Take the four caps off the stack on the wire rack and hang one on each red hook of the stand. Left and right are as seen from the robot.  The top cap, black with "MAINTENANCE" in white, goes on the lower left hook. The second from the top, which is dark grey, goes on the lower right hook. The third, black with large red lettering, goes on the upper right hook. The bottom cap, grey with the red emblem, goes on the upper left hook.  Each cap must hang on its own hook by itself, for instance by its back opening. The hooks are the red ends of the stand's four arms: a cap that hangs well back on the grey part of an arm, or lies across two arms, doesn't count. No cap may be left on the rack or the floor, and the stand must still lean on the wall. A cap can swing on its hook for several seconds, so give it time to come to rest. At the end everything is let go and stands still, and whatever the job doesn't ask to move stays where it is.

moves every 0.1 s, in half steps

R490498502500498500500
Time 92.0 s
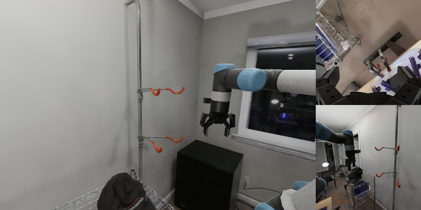C511 R568562407498600502600502506085

R460494510500490500500
R414490517500478500500
R355490522498464498500
R291496518498450498500
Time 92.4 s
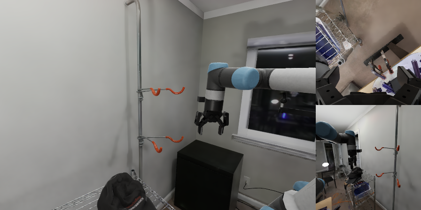C511 R560561409497600502599502514085

R229508498498438498500
R273512491498450498500
R235532459498444498500
R304530459498460498500
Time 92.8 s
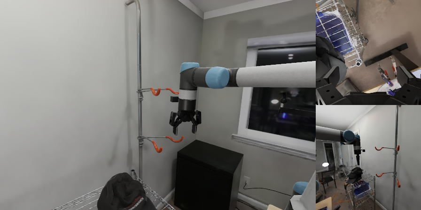C511 R530562409498600501593502536085

R264548427498452498500
R234568388498446498500
R281560399500456498500
R266578364500452498500
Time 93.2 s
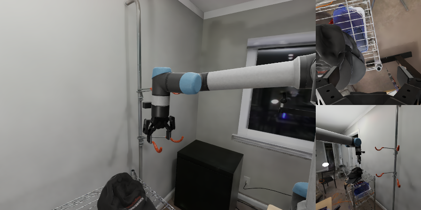C511 R502567399498600500584501554085

R332562393500466498500
R328572370500464498500
R341574364501466496500
R367566378500472498500
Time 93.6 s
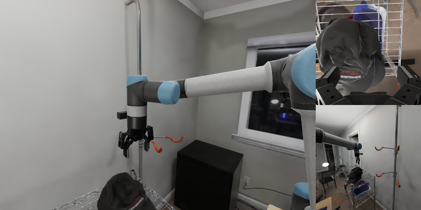C511 R481575385499600500575501566085

R405552406500480498500
R442534440500488498500
R471520467500494498500
R486512484
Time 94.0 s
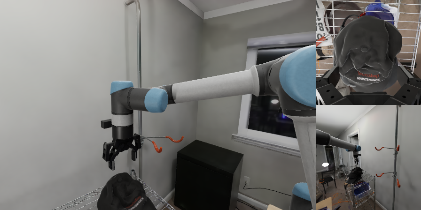C511 R472580376500600500571500571085

R493508491
R497506495
R498506498
hold
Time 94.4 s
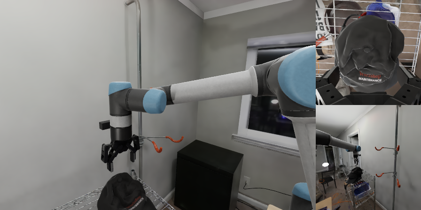C511 R471580375500600500570500571085

hold
hold
hold
hold
R502510502500500500475
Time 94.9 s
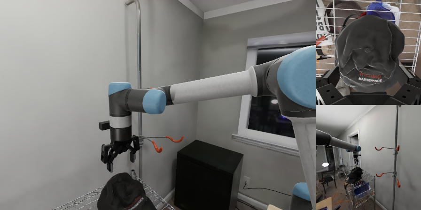C511 R471581375500600500570500571085

R501522504500498500475
R501534504500498500475
R499542506
R499548508502498502485
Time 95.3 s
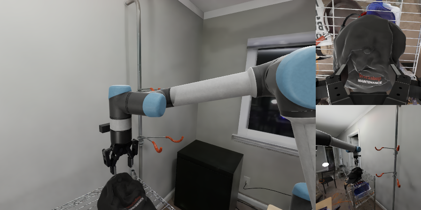C511 R471584375500600500570500572061

R499546508
R499544508
R499542506
R501540506
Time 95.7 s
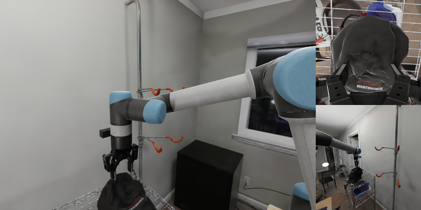C511 R471589376499600501569500572060

R501538506
R501536506
R501532506
R501528504
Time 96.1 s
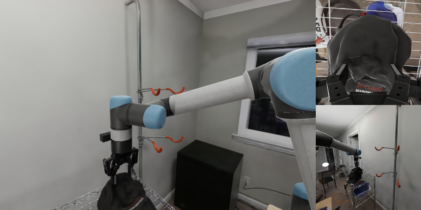C511 R471593376499600501569500572060

R501526504
R501524504
R501522504
R501522504
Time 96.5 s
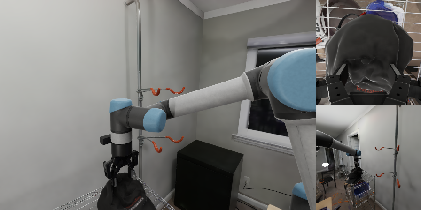C511 R471596376499600501569500572060

R502520502
R502518502
R502516502
R502514502
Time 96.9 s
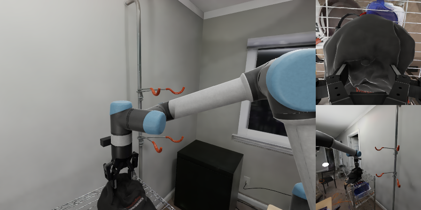C511 R471597376499600501569500572060

R502514502
R502512502
R502512502
R502512502
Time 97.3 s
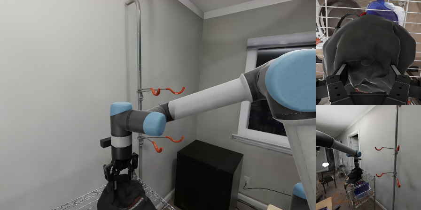C511 R471598376499600501569500572060

R502512502
R502512502
R502512502
R502512502
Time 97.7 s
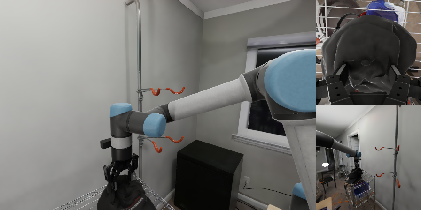C511 R471600377499600501569500572060

R502512502
R502512502
R502512502
R502510502
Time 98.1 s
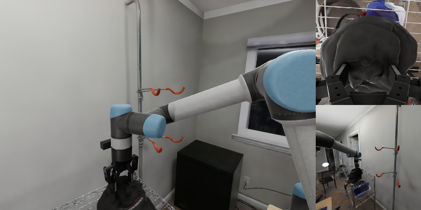C511 R471600377499600501569500572060

R502508502
R502506502
R502506502
R502504502
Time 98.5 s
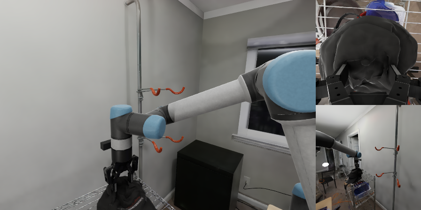C511 R471601377499600501569500572060

R502504500
hold
hold
hold
hold
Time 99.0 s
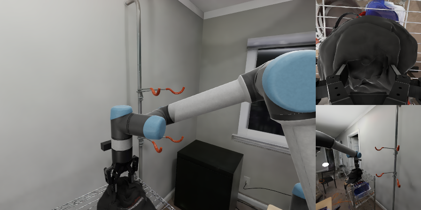C511 R471602377499600501570500572060

R500498500500500500460
R500498500500500500460
R500498500500500500460
hold
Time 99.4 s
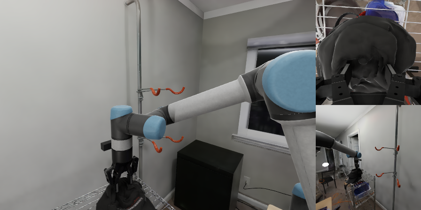C511 R471602377499600501570500572043

R500498500500500500460
R498498500500500500465
R498498500500500500479
R498498500500500500480
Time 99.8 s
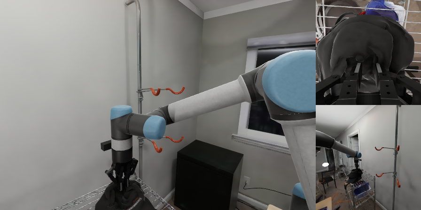C511 R471601377499600501570500572020

R498498500500500500481
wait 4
R504490501
R508478501
R512468502
R516458504
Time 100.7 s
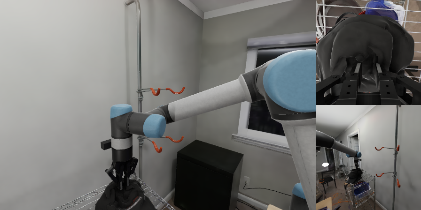C511 R472600377500600501570499572020

R516454504
R515452506
R517448507
R517448507
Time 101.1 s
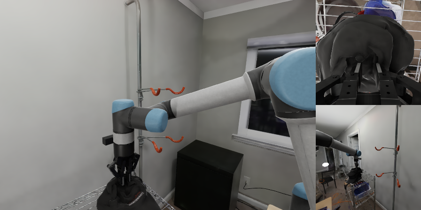C511 R473595377500600501569499572020

R517446507
R517448507
R517448507
R517448507
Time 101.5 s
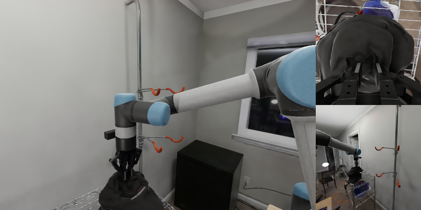C511 R475590377500600501569499572020

R517446507
R517446507
R517448507
R513460506
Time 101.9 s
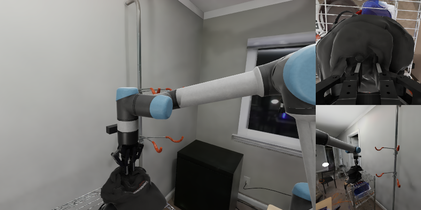C511 R477585378500600501569499572020

R509470505
R505480505
R503486505
R501488504
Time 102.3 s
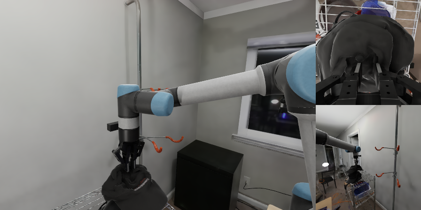C511 R478583378500600501569499572020

R501490504
R502492502
R502494502
hold
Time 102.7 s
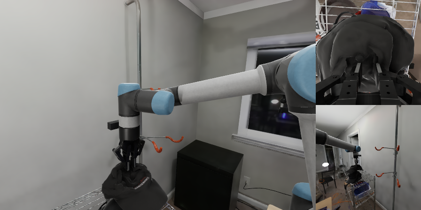C511 R478581379499600501570500572020

hold
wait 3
R514498526501500504490
R555486591508500513490
R615470674516502525490
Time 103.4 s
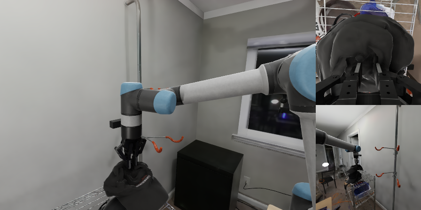C511 R480581383497600502570500572020

R683460739529502533490
R665466704526502528490
R702466710534502530490
R653478645527502520490
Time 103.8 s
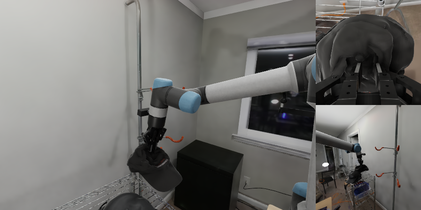C511 R500576409485598513570502571019

R667480637532504517490
R645486608528504513490
R610490576521502509490
R574496548513502506490
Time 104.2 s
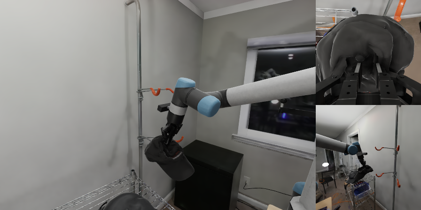C511 R517574422479595524571498570019

R541498525508500503490
R521500511
R509500505
R504502503
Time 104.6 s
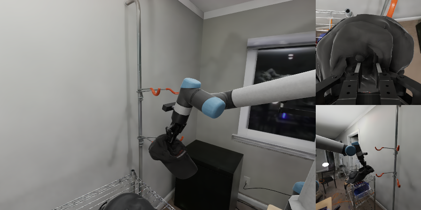C511 R521574425478594526571497570019

hold
hold
hold
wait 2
R498512502505502505490
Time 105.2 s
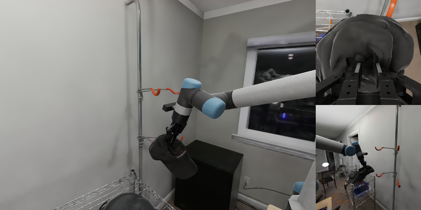C511 R521574425478594527571497570019

R499522506511502510490
R498534510516504515490
R500540512520504517490
R500532510516504515490
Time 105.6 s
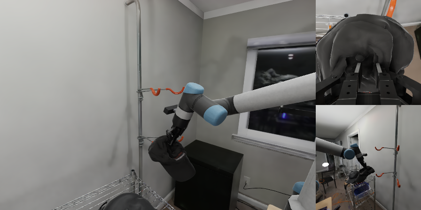C511 R521577426474591532572497569019

R500534510518504515490
R500534512518504517490
R502540512520504517490
R502544514521504520490
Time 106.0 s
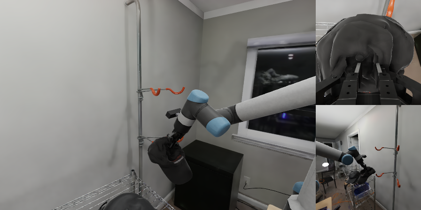C511 R521581427468586539573496568019

R502536512516504515490
R502538512518504517490
R502538512518504517490
R502542512520504517490
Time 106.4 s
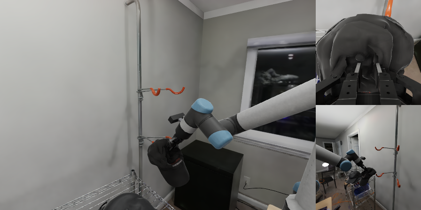C511 R521586429463580546575496567019

R502546514521504520490
R502538510516504515490
R502538510516504517490
R502538512518504517490
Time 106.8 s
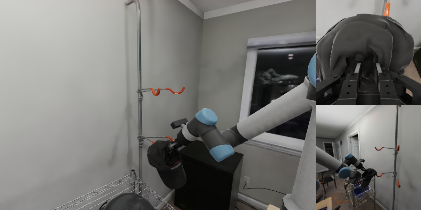C511 R521590430458573553576497565019

R502542512520504517490
R502546514521504520490
R502538510516504515490
R502538510516504515490
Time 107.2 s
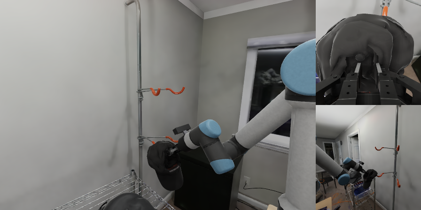C511 R521595432453566559577497564019

R502538512518504517490
R502542512520504517490
R502544514521504520490
R502536510516504515490
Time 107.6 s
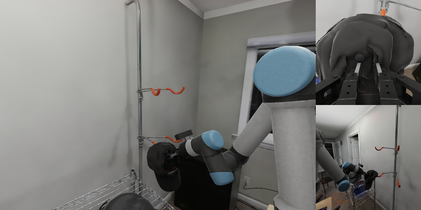C511 R521600433450557565578498562019

R502538510518504515490
R502540510518504517490
R502542512520504517490
R504546515521504520490
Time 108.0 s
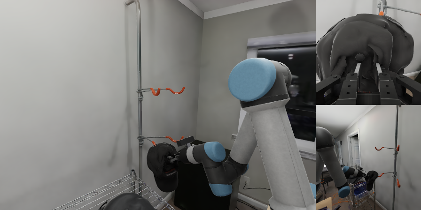C511 R521604435447548570579498561019

R504538511516504515490
R504538513516504515490
R502538512516502515490
R502538514516502515490
